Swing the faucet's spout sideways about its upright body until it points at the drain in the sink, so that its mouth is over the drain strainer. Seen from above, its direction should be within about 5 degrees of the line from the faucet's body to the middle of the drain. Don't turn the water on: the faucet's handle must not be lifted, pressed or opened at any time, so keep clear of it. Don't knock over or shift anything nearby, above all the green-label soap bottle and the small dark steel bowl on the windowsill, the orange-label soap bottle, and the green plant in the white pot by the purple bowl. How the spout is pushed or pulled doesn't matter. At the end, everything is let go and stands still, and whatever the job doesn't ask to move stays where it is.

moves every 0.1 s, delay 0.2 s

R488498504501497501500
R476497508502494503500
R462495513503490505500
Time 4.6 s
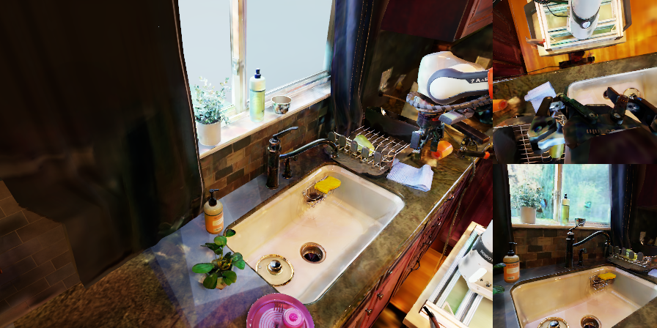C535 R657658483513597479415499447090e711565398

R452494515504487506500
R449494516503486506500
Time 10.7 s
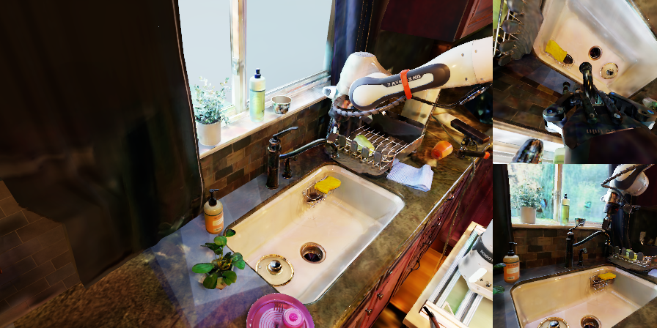C535 R576661510483598504475499403022e676567432

R481500451501527499490
R477500450503527499490
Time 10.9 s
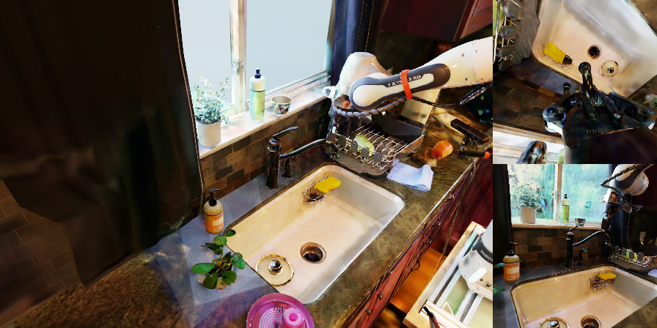C535 R575661507484599504465498406022e677566431

R480500461503521500490
R480500468504518500490
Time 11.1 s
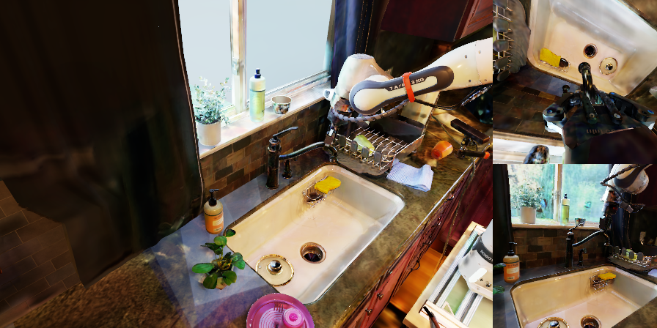C535 R573661500485599505452497412022e677566429

R481500475504514500490
R482500477504513500490
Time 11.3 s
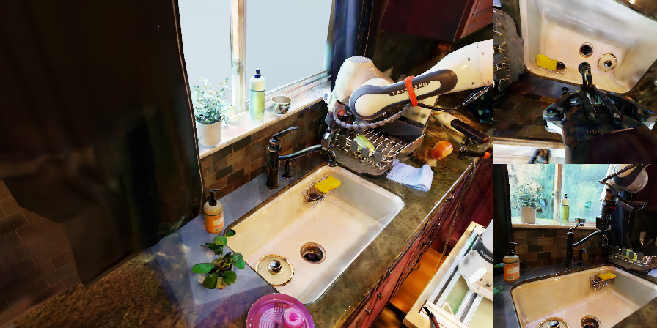C535 R571661495486599506444497417022e677566428

R483500481504511500490
R485500484504509500490
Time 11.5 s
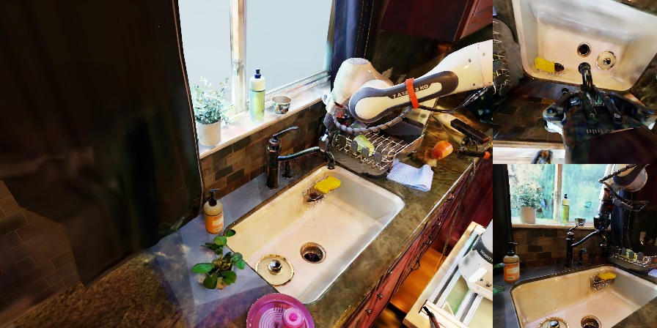C535 R569661492487599507438497421022e677566427

R487500487504507500490
R487500488504506500490
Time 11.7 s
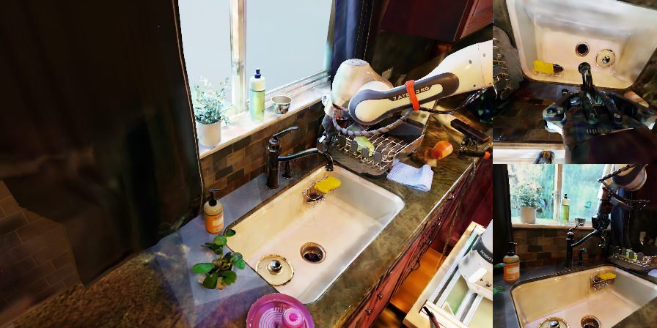C535 R567661491487599508435497424022e677566427

R487500488504506500490
R486500488504507500490
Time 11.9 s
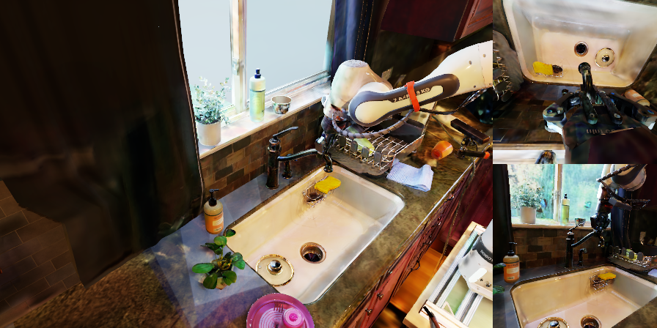C535 R567661489487599508433497426022e676566427

R486500488504506500490
R488500490504505499490
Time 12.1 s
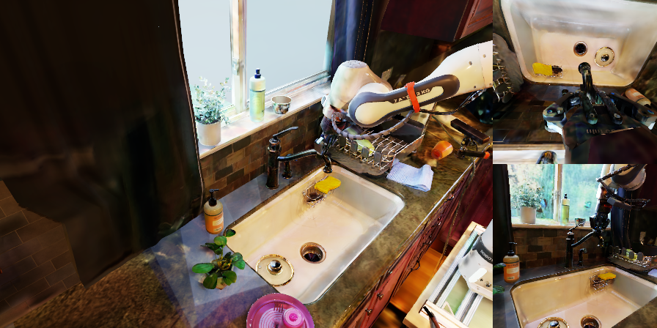C535 R566661488487599509431498428022e676566427

R489500493503503499490
R491500494503502499490
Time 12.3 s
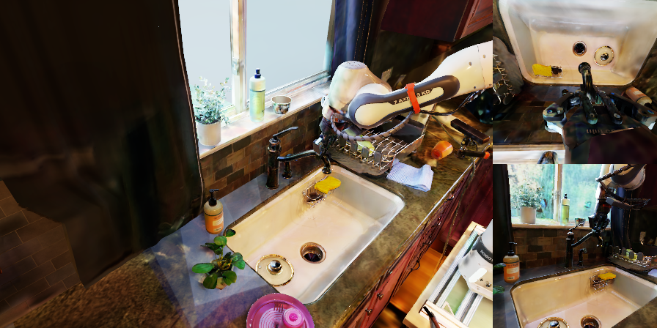C535 R565661487487599509429498430022e676566426

R492500495503501499490
R492500495503501499490
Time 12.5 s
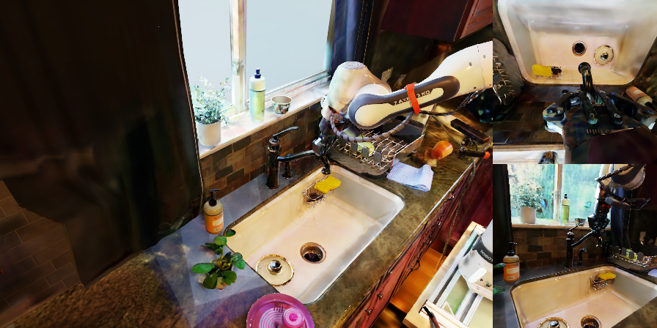C535 R565661487487599509428498430022e676566426

R492500495503501499490
R492500496503501499490
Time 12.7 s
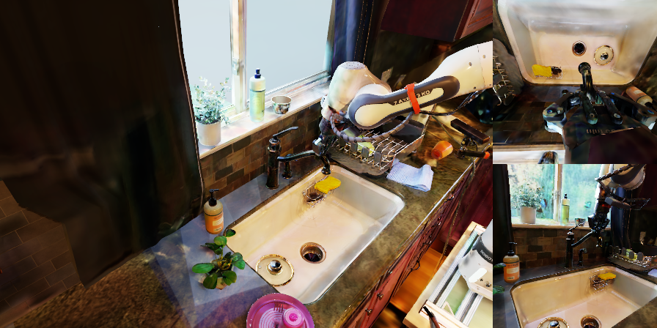C535 R565661487487599510428498431022e676566426

R493500497
R495500499
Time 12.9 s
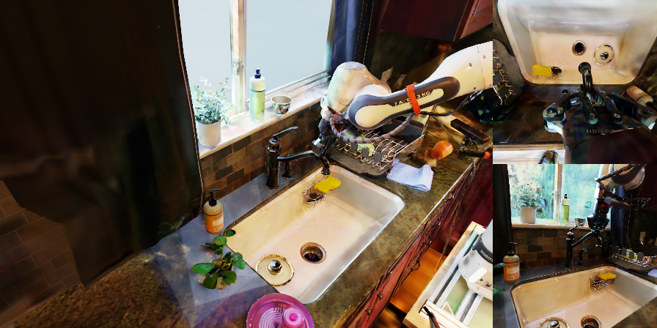C535 R564661486488599511427499432022e676566426

R497500500
R497500501
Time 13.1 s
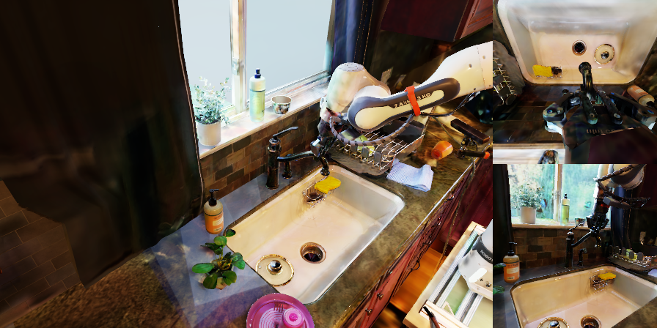C535 R563661486489599512426500432022e675566426

R497500501
R497500501501498500523
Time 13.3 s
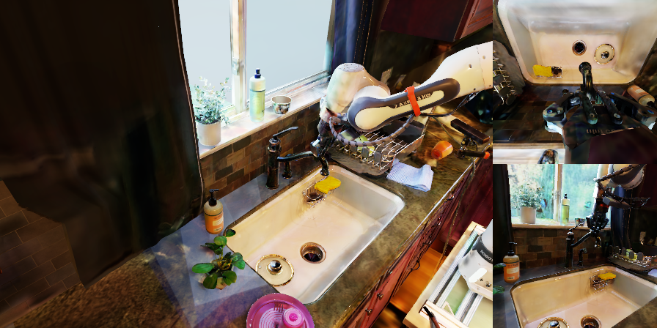C535 R563661486489599512426500432022e675566426

R497500501501498500523
R497500501501498500523
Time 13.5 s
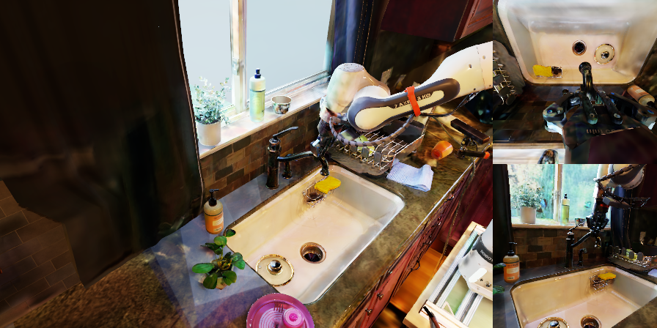C535 R563661486489599512427500432022e675566426

R498501500500498500515
hold
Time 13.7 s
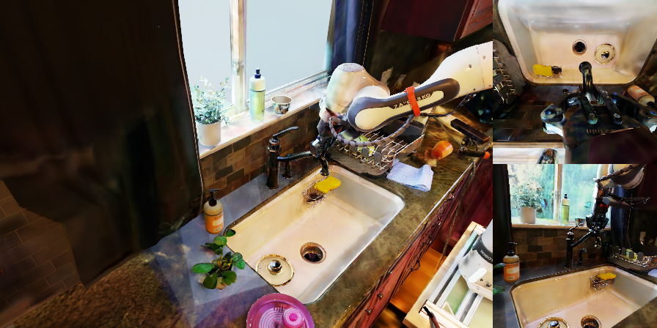C535 R562661486489599513427500432043e675566426

R503500499
R504499499
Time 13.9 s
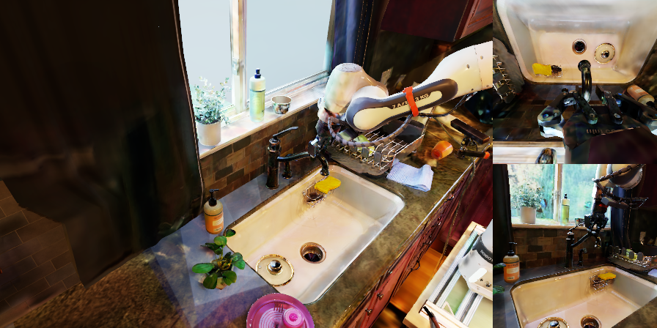C535 R562661486489599513427500431046e674566427

R504499499
R504499499
